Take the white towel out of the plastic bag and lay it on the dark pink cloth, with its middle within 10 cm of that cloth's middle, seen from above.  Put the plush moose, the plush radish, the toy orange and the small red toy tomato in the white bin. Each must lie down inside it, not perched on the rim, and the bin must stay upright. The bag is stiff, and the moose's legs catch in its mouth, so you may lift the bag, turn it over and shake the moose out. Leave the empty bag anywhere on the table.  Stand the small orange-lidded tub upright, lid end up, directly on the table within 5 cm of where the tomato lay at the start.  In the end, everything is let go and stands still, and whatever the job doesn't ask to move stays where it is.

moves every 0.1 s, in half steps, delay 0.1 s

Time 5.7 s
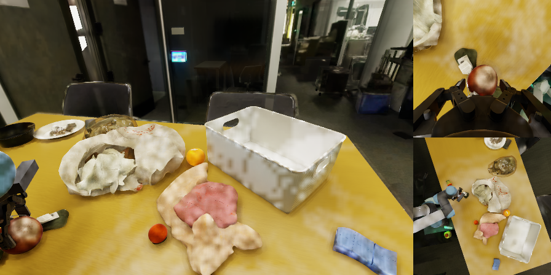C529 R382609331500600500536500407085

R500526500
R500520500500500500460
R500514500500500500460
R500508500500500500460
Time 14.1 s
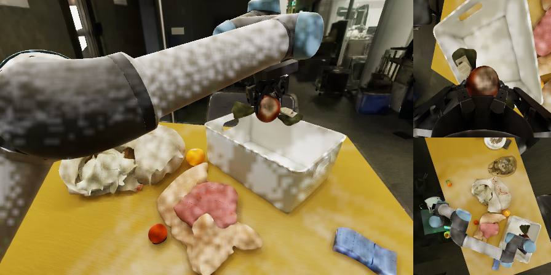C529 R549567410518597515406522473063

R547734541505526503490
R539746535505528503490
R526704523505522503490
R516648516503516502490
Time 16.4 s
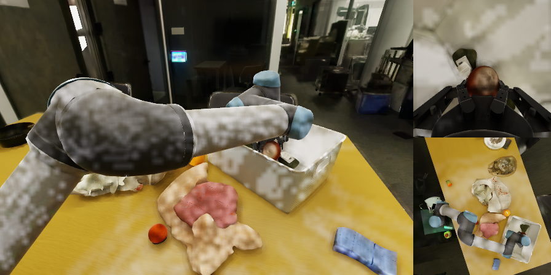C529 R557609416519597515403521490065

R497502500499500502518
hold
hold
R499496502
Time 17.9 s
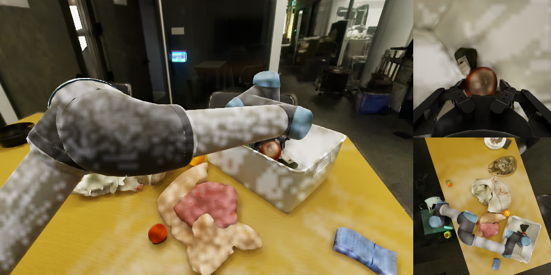C529 R557609416518597515403520490084

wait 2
R492480490500504503500
R468428463501518506500
R431360425502536511500
R390300381501554516500
R403328395501546513500
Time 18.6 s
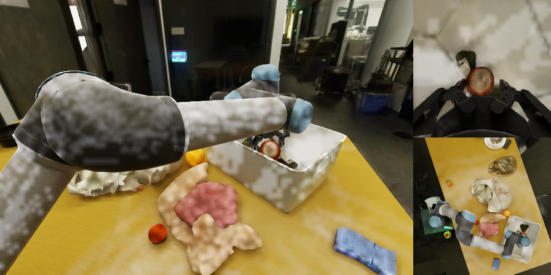C529 R553601412517597514402518496084

R380314374501554516500
R376328371500552514500
R386354383501546513500
R414396413499534509500
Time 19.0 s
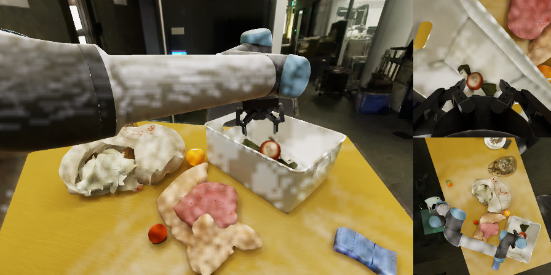C529 R539579398514598511402512517084

R447438443498522506500
R471468468499512504500
R487486484499506502500
R494496491
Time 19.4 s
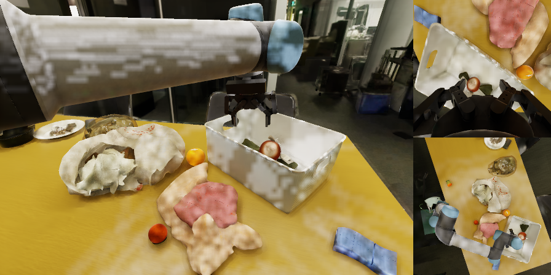C529 R530568390512599510405509528084

R499500494
hold
hold
hold
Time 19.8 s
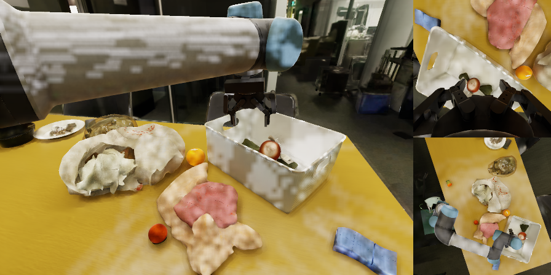C529 R530568389512599509405509529084

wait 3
R495502497500502500500
R482504485500508503500
R460508462499516504500
R433512438500526507500
R406520412500536510500
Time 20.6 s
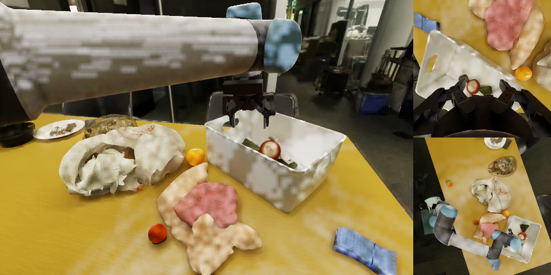C529 R527569386511599508406508533084

R377530387500546510500
R352544367499554512500
R332558350498560513500
R315574338498564513500
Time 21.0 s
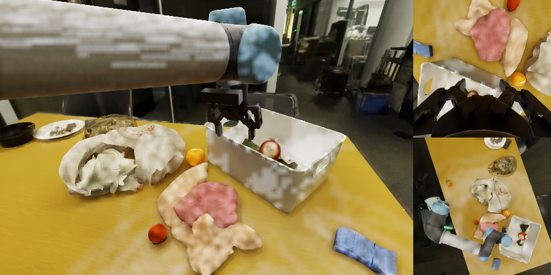C529 R512573372508599506414504551084

R354560373498550510500
R348570371498550510500
R346580372496550509500
R336592365496552509500
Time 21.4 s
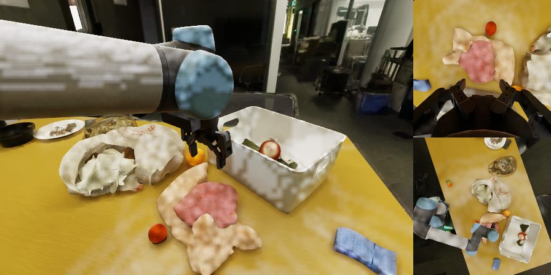C529 R495580357505600504426501567084

R334598364496552509500
R346596375497548508500
R369586394497542508500
R401566421497532505500
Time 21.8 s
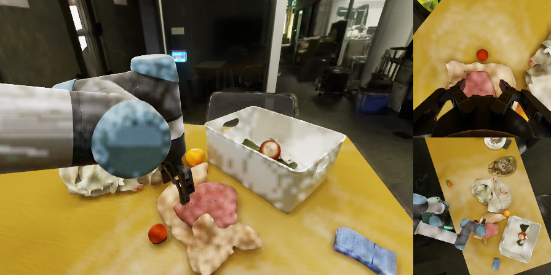C529 R474593340501600501443500582084

R437544451498520503500
R464526472499512502500
R480514486
R492506494
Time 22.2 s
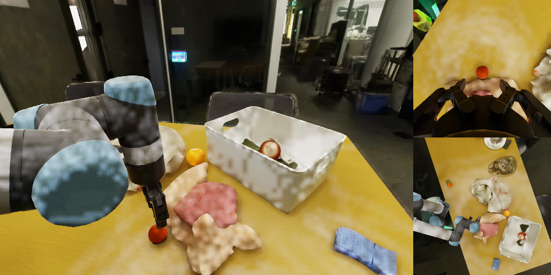C529 R467598334500600500450500587084

R497502498
hold
hold
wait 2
R498512499500500500483
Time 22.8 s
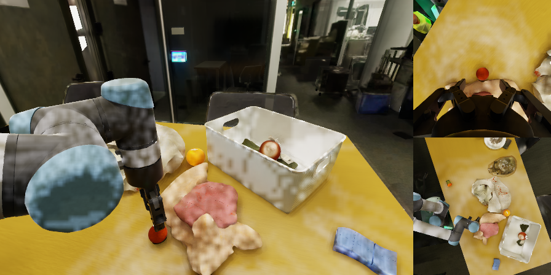C529 R466598333500600500451500587084

R498524499500500500483
R497534498500500500483
R497544498
R495548497500500500495
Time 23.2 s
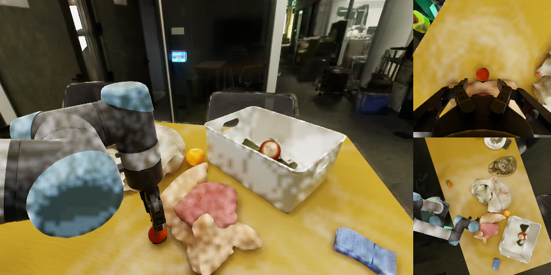C529 R466601333500600500451500587067

R495550497
R495550497
R497550498
R497550498
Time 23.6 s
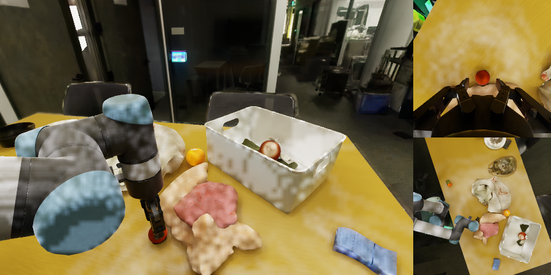C529 R465606333500600500451500587067

R498542499
R498536499
R498530499
R500526500
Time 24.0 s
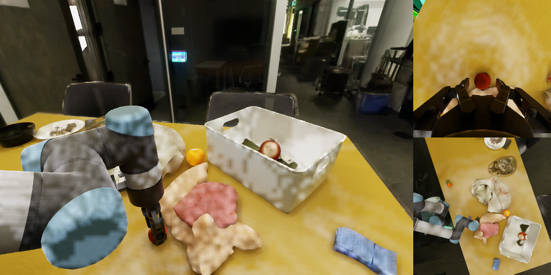C529 R465611333500600500451500587067

R500524500
R500518500499500502460
R500514500499500502460
R500508500499500502460
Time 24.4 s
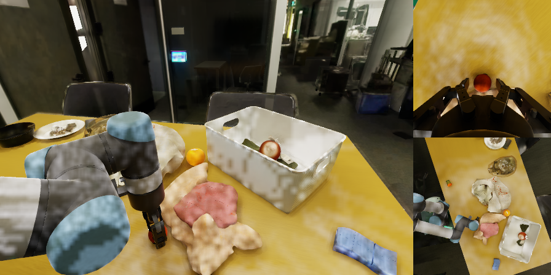C529 R465614333500600500451500587067

R500506500
R500504500500500500460
R500502500500500500460
R500502500500500500461
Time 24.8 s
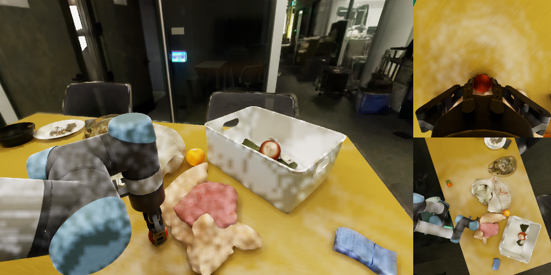C529 R465614333500600500451500587039

R500502500500500500461
R500502500500500500461
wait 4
R500486500
R500474500
R500464500
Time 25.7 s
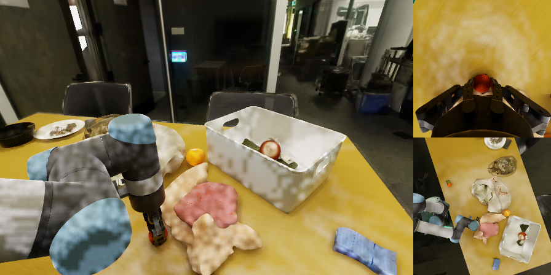C529 R465614333500600500451500587039

R500454500
R502450501
R502446501
R502446501
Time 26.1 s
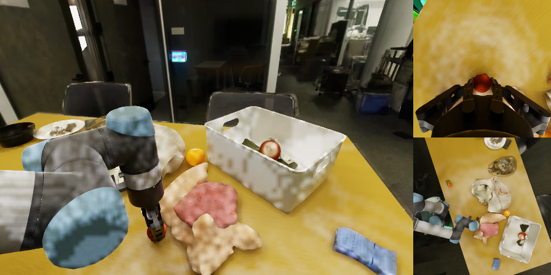C529 R465609332500600500451500587039

R502444501
R502444501
R502444501
R502456501
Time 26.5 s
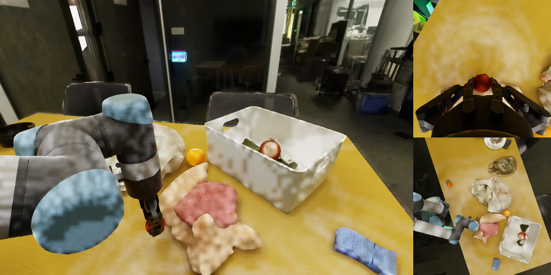C529 R465603332500600500451500587039

R502468501
R502480501
R502488501
R502492501
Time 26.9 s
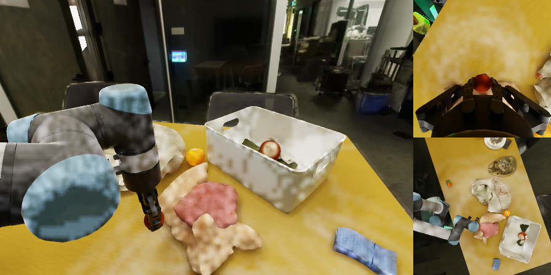C529 R465600332500600500451500587039

R502496501
hold
hold
hold
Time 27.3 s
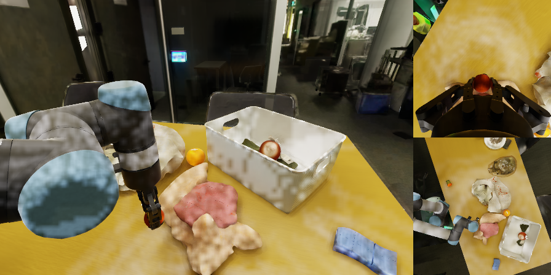C529 R465599333500600500451500587039

hold
R503500502500498500490
R515488513500494500490
R535472527500486500490
R558450543499478502490
R582430560499470502490
R604414578499462502490
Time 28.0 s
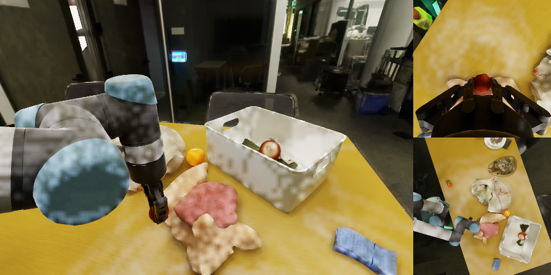C529 R470595336500600500446500584039

R624400592500456500490
R640392603500450500490
R652386614500444500490
R659386619500440500490
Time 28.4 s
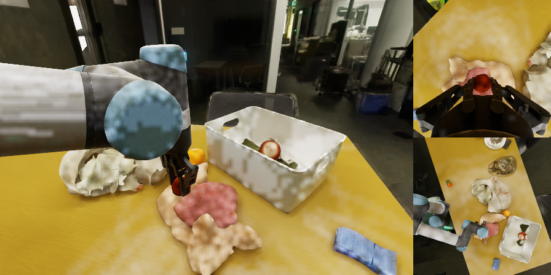C529 R485582347500600500431500573038

R662390621499436502490
R662396621499434502490
R657406618499434502490
R650418613500436500490
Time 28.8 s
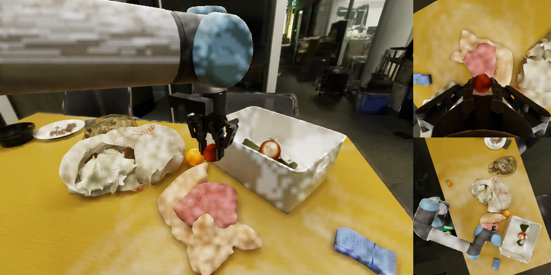C529 R505569362500600500415500552038

R639430605500438500490
R627442597500442500490
R613452587500446500490
R596464575499450502490
